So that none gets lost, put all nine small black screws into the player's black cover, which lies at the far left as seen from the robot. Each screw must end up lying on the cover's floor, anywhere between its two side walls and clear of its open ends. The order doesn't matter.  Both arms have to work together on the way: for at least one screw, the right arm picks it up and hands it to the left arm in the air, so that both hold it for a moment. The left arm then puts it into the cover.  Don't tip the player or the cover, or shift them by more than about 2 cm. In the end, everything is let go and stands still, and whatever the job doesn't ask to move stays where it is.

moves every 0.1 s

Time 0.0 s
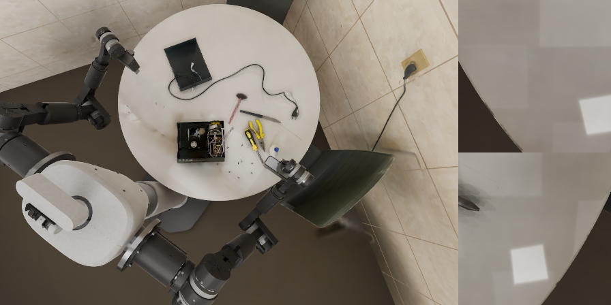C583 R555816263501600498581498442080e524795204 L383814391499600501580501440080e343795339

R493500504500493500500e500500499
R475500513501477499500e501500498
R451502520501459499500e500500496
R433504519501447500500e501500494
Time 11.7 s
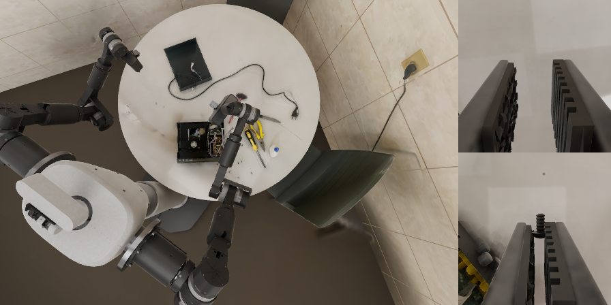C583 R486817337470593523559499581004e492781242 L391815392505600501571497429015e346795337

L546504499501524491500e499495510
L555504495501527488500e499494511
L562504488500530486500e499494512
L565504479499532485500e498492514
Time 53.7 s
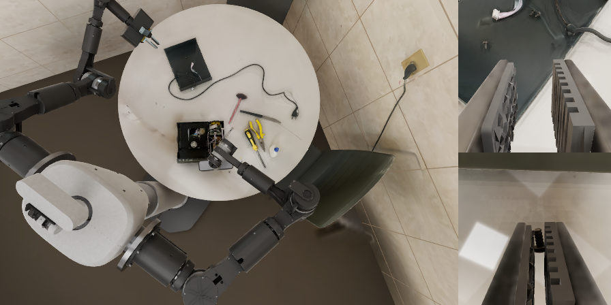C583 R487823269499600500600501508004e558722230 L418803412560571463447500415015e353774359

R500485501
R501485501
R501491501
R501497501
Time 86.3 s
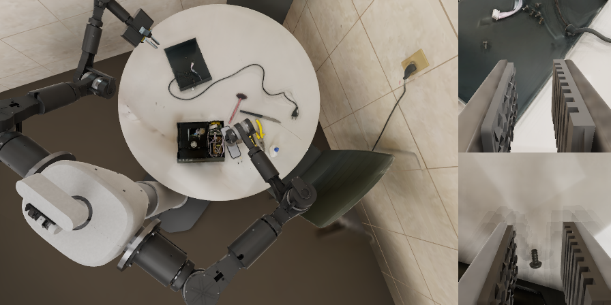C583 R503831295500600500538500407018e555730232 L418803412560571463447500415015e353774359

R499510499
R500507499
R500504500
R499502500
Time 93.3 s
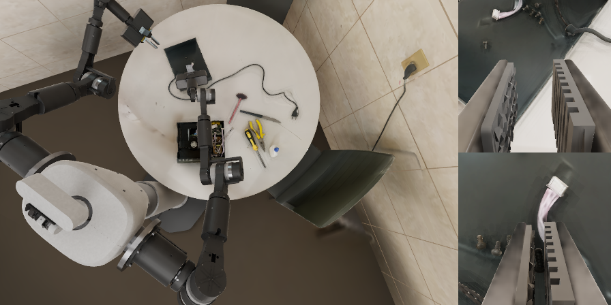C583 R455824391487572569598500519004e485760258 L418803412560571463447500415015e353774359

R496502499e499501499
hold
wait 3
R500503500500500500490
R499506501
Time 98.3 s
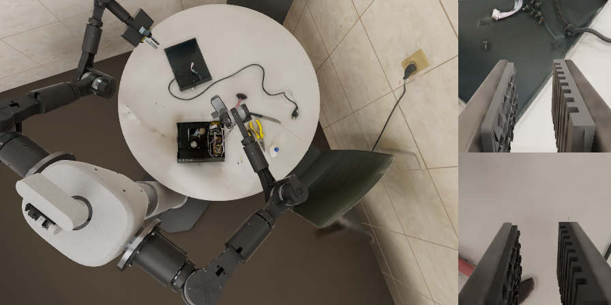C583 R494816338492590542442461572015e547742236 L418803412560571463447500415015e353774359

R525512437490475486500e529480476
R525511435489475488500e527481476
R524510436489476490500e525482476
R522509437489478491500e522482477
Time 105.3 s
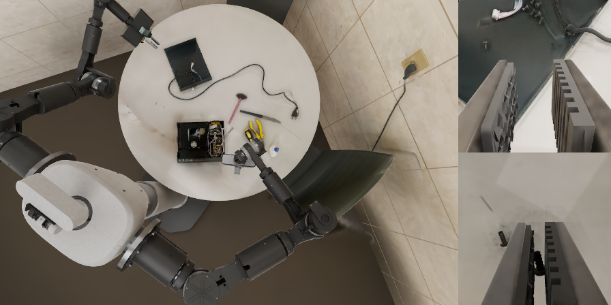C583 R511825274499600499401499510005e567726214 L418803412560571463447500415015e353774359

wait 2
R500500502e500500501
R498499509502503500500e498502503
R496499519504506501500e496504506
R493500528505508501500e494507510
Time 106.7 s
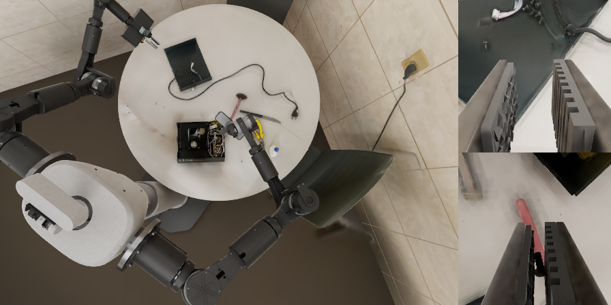C583 R500818327494593536429471564005e553738231 L418803412560571463447500415015e353774359

R477487565511526514500e472519524
R476487561509526515500e469519524
R475487558509526517500e467519523
R476488556508527519500e466519521
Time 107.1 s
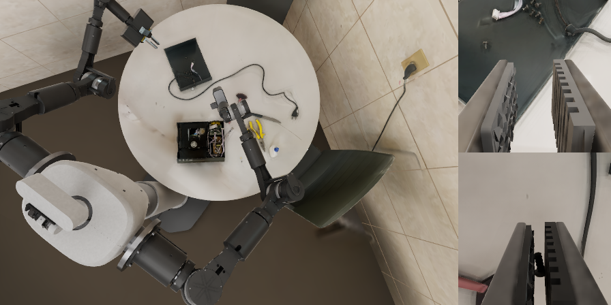C583 R493813351492586551464450579005e542745240 L418803412560571463447500415015e353774359

R477490552507526520500e464518520
R476492548506526521500e463517519
R477496542504526522500e462516517
R477499537503525522500e462514516
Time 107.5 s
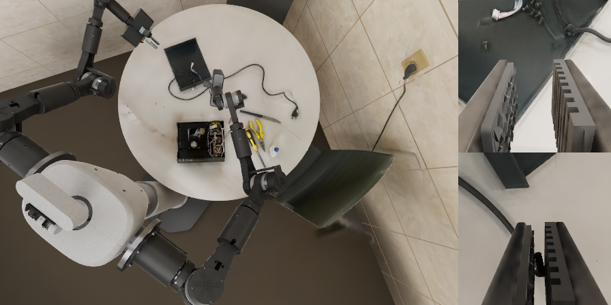C583 R485809373490577563516439578005e527752248 L418803412560571463447500415015e353774359

R477503532502525523500e462513514
R478506528501524523500e462512512
R476509523500522522500e463510511
R474512519499521521500e464508510
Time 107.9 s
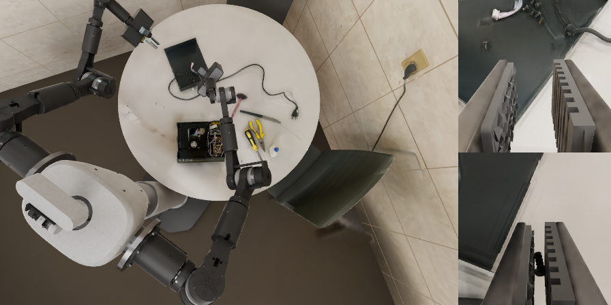C583 R477811386490572569566453558004e510757254 L418803412560571463447500415015e353774359

R474514514498520520500e465507508
R473515510498518519500e468506506
R473516507498516518500e471505505
R474517504497514517500e473504504
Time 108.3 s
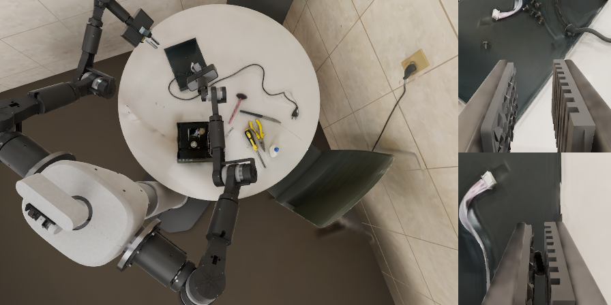C583 R467818391489570570590477538004e497759256 L418803412560571463447500415015e353774359

R475516501497512515500e475503503
R477514500497511513500e479502503
R480512499497509511500e481500503
R483509499498507508500e485500502
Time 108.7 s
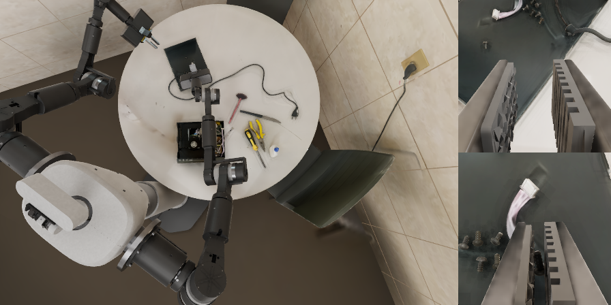C583 R460823391487571569597494524004e489760257 L418803412560571463447500415015e353774359

R487507499498505506500e489500501
R492504499499502503500e493499501
R496502500e498500500
hold
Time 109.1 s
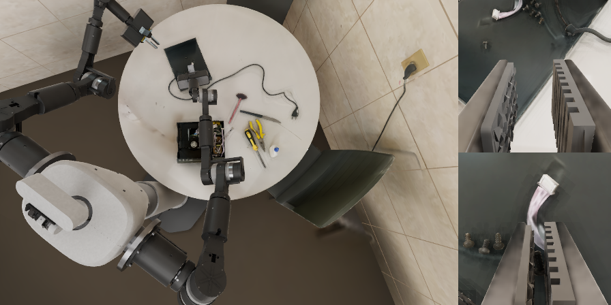C583 R456825391487571569598499520004e486760258 L418803412560571463447500415015e353774359

hold
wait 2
R499502500500500500490
R499505500
R499507500
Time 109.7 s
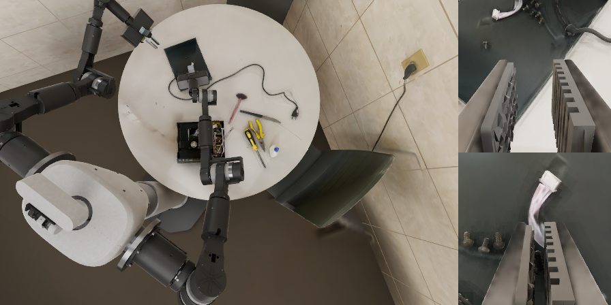C583 R456826391487571569598499520004e486760258 L418803412560571463447500415015e353774359

R499507500
R499506499
R500504500
R500504500
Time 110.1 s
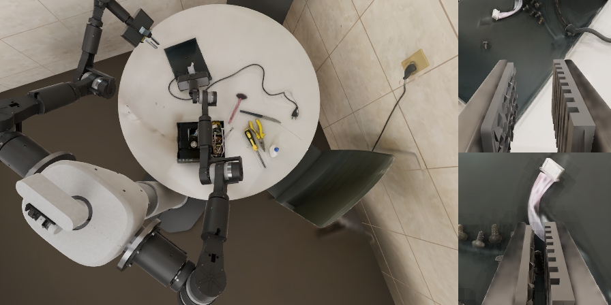C583 R456829391487571569598499520004e485759258 L418803412560571463447500415015e353774359

R500504499
R500502500500500500514
R500501500500500500514
R499500500500500500506
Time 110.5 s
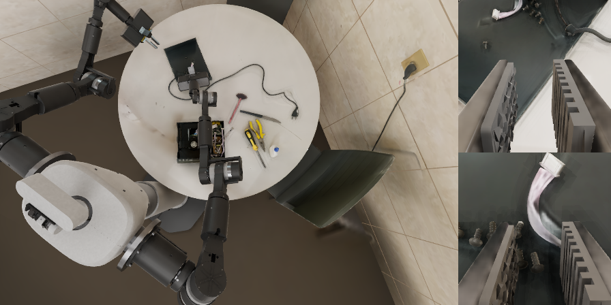C583 R456829391487571569598499520018e484759258 L418803412560571463447500415015e353774359

hold
hold
hold
R500494500
R500488500
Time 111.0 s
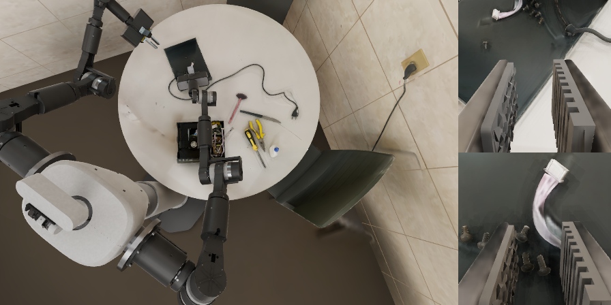C583 R455827391486571569598500520018e485759258 L418803412560571463447500415015e353774359

R501486500
R501492500
R501498501e504496502
Re503495502
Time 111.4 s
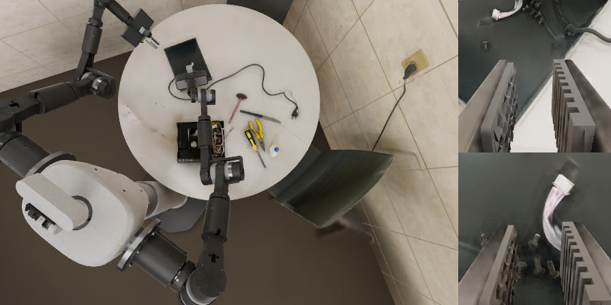C583 R454825391486571569598500520018e486760258 L418803412560571463447500415015e353774359

hold
hold
hold
R506498500e505500500
R519491500500501499500e517500498
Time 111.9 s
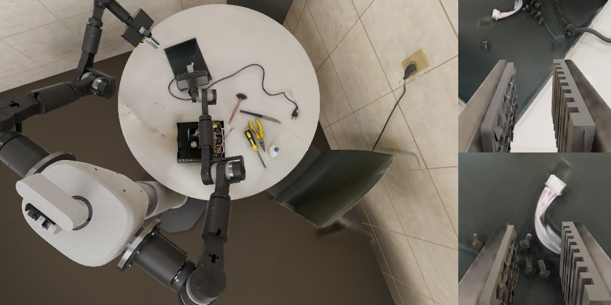C583 R456824391486571569598500520018e489759258 L418803412560571463447500415015e353774359

R536482498501501497500e533498496
R549476493501500496500e550497492
R556477482499499495500e562492488
R558482467496498494500e571487482
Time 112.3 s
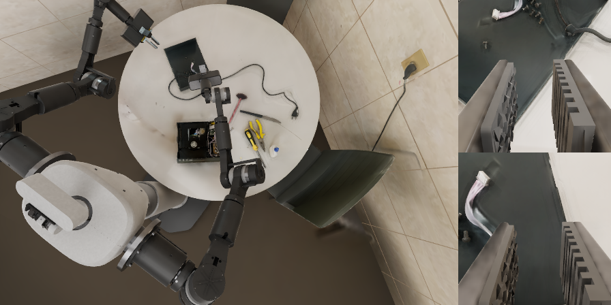C583 R474815384488573567598497521018e510757253 L418803412560571463447500415015e353774359

R558491449492497493500e577480475
R557503427487496492500e580473468
R557515406482496492500e578468461
R558523387478498493500e574464454
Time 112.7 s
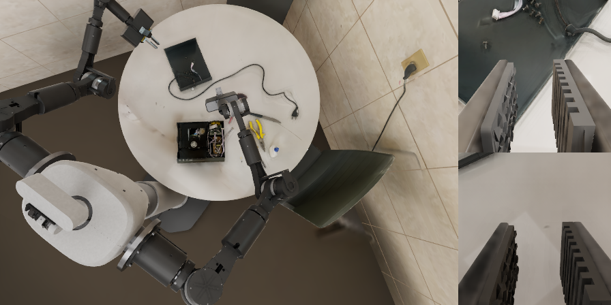C583 R494819349491587548596495527018e541746240 L418803412560571463447500415015e353774359

R558526375476500494500e566462450
R553524369475501494500e556462449
R547518373476503495500e545465451
R536510387479504497500e534470457
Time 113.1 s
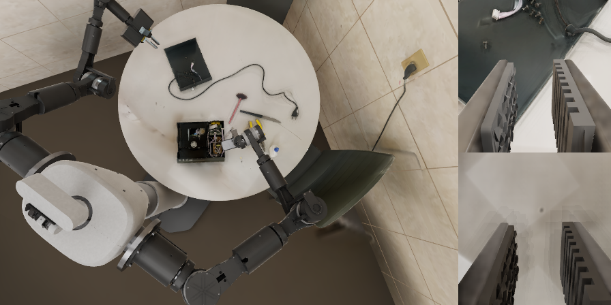C583 R512828295497599513596499526018e562732221 L418803412560571463447500415015e353774359

R527505413483504498500e523477467
R516501449490502498500e513487481
R507500482497501499500e505495492
R502500497
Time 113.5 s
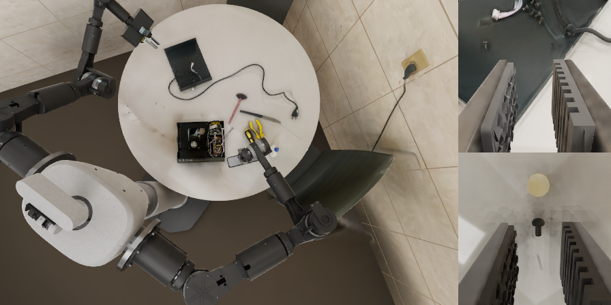C583 R518829276500600500597500524018e568727212 L418803412560571463447500415015e353774359

hold
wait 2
R499503500
R498507500
R498509500
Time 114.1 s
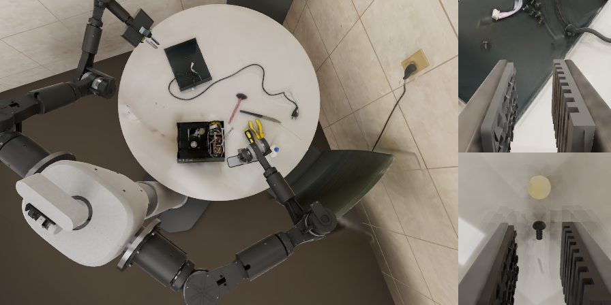C583 R518830276500600501597500523018e568728213 L418803412560571463447500415015e353774359

R499510500
R500508499
R500507499
R500505500
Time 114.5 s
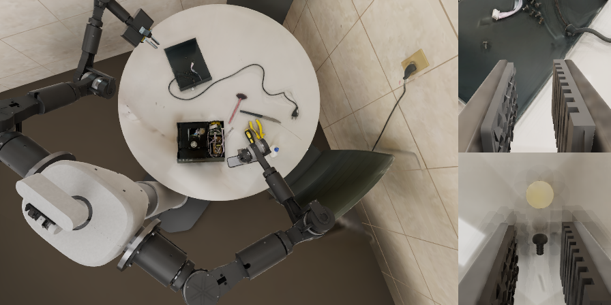C583 R518833276500600500597500523018e567729213 L418803412560571463447500415015e353774359

R500504499
R500503500
R500502500
R499501500500499500495
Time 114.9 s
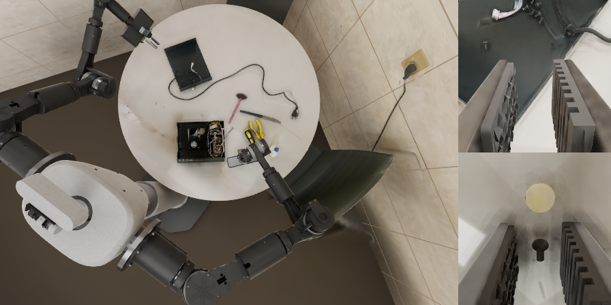C583 R518834276500600500597500523016e567730213 L418803412560571463447500415015e353774359

R500501499500499500495
R500501499500500500493
R500500500500500500493
R500500500500500500495
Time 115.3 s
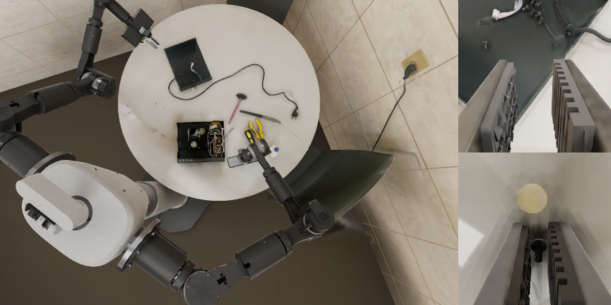C583 R518834276500600501597500523007e567730213 L418803412560571463447500415015e353774359

R499500500500500500495
hold
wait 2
R500495500500500500505
R500488500
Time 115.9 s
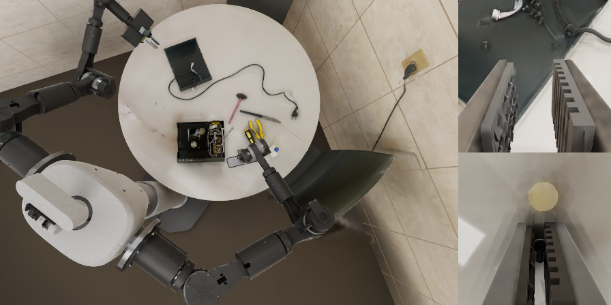C583 R517834276499600500597500524004e567730213 L418803412560571463447500415015e353774359

R500486500
R501486501
R501486501
R501485501
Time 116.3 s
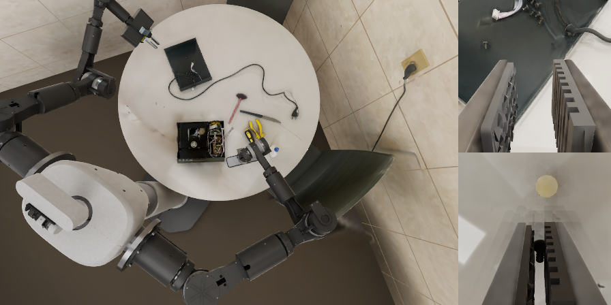C583 R517827276499600500597501524004e568726213 L418803412560571463447500415015e353774359

R501487501
R501493501
hold
hold
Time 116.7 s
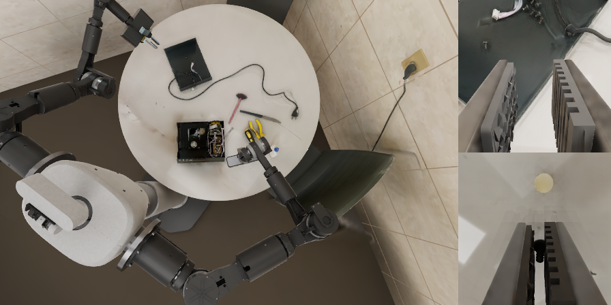C583 R517825276499600501597500524004e568725213 L418803412560571463447500415015e353774359

hold
R497501511502499500500e497503504
R489501542508498501500e490512516
R477498580516496502500e480522530
R462494610522495503500e468533541
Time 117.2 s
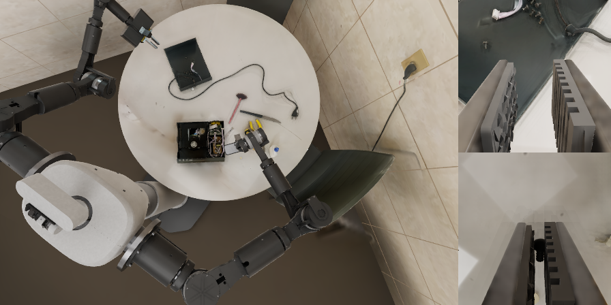C583 R514824294499599514596497526004e564729218 L418803412560571463447500415015e353774359

R449488629526496504500e454542549
R439482634527497506500e441547551
R433479629526499507500e429549550
R432482613523502508500e419546545
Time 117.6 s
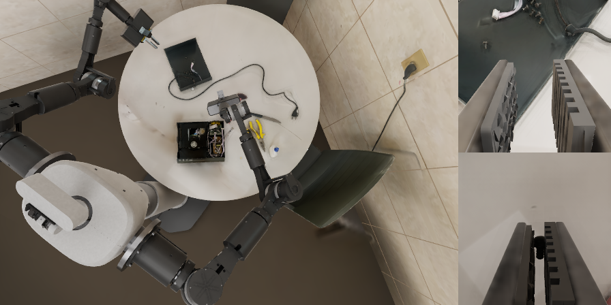C583 R491815358492582556596490527004e537749241 L418803412560571463447500415015e353774359

R431491594519504509500e412542538
R432504570513504508500e411534529
R432517548507503508500e413526522
R433524528503502508500e421517515
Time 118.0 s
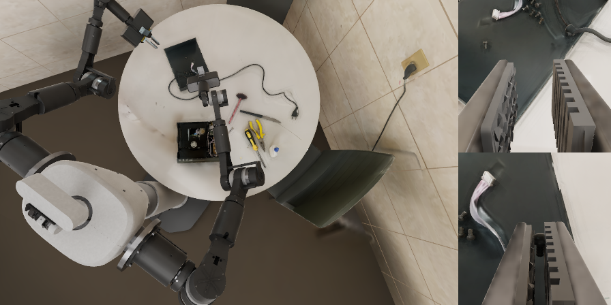C583 R467817387489569571598494520004e503762253 L418803412560571463447500415015e353774359

R438526514500502507500e434509509
R448523504499500505500e451504505
R465514500499499503500e471502502
R485505499e488501500
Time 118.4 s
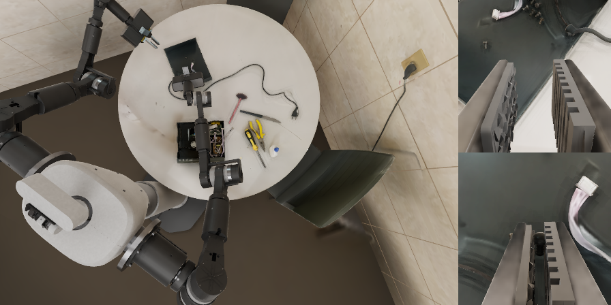C583 R450824389486569571598500520004e485764255 L418803412560571463447500415015e353774359

R496501499
hold
hold
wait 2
R499503500500500500490
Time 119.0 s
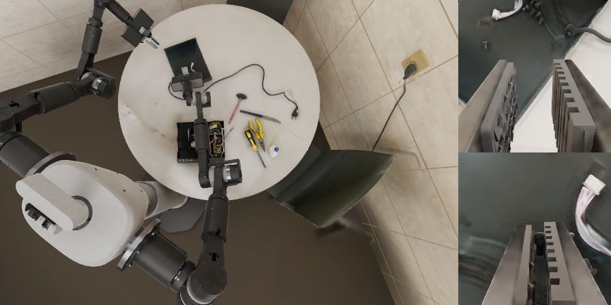C583 R449825389486569571598500520004e484764255 L418803412560571463447500415015e353774359

R498506500
R499509500
R499510499
R499507499
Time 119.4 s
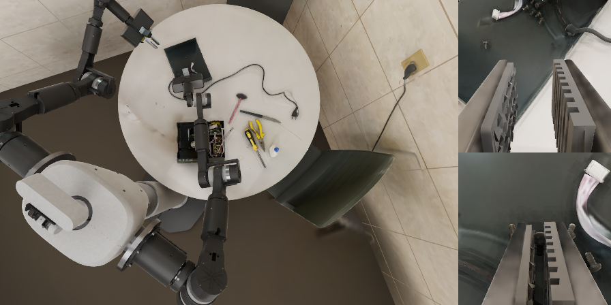C583 R449828389486569571598500520004e483764255 L418803412560571463447500415015e353774359

R499504500
R500503500
R500502500500500500514
R500501500500500500511e504497502
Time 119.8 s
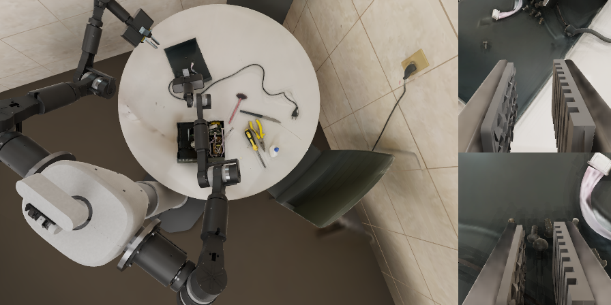C583 R449830389486569571598500519011e483764255 L418803412560571463447500415015e353774359

Re504497502
hold
hold
hold
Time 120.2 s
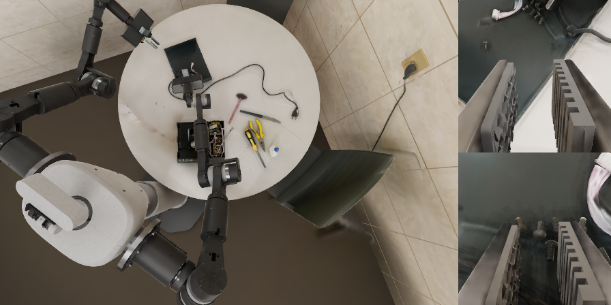C583 R449830389486569571598500520015e483763256 L418803412560571463447500415015e353774359

R500494500
R500487500
R501485500
R501486501
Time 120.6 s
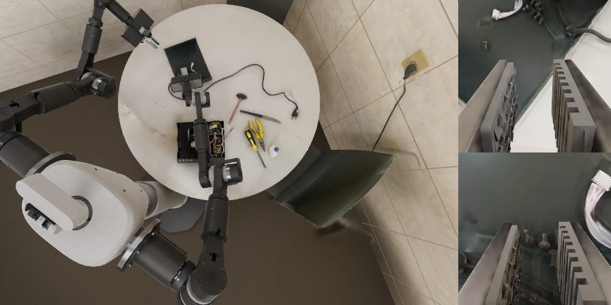C583 R448825389485569571598501520015e484764256 L418803412560571463447500415015e353774359

R501486501
R500492500
R501498500
Re504497501
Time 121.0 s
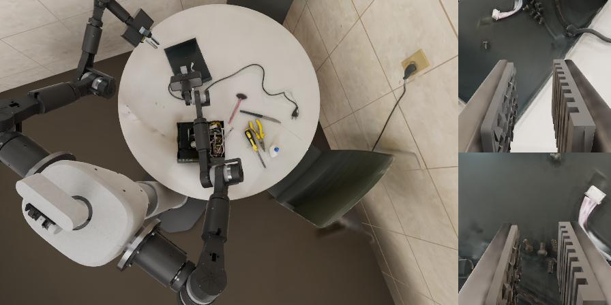C583 R448822389485569571598501520015e485764256 L418803412560571463447500415015e353774359

Re504496502
hold
hold
hold
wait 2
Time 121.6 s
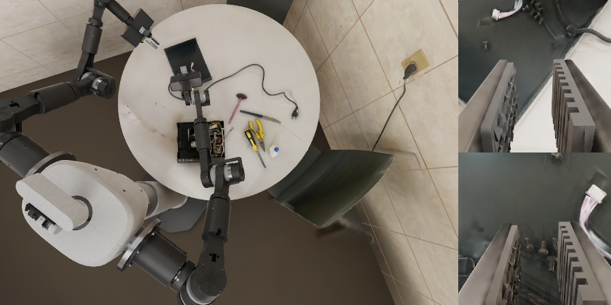C583 R448822389485569571598500520015e487763256 L418803412560571463447500415015e353774359

hold
hold
R504494501501501500500e505499500
R515480503504502499500e520498499
R527465502506501498500e540495497
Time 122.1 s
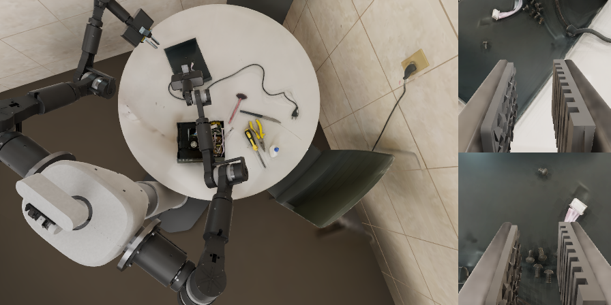C583 R451816389486566574598500518015e493762255 L418803412560571463447500415015e353774359

R532459493506500498500e556490493
R530464479505500498500e566484489
R527477463502499498500e570479485
R524492450498497498500e568474482
